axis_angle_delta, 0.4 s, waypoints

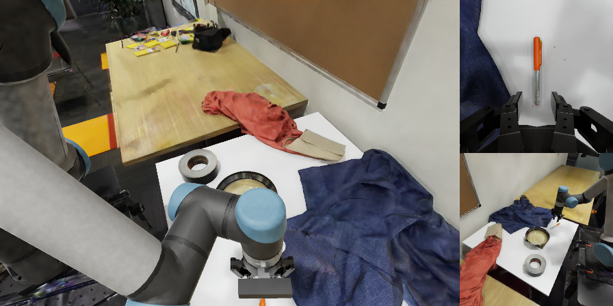R 423 -335 98, 0 0 -100, -84 55 1, 38. Camera 308 -492 711, 31 63 -71, 84 -53 -10

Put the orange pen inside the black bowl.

position: -0.6 -0.7 -7.2; rotation: -0.27 -0.94 0.20 0.6; gripper: 3.8
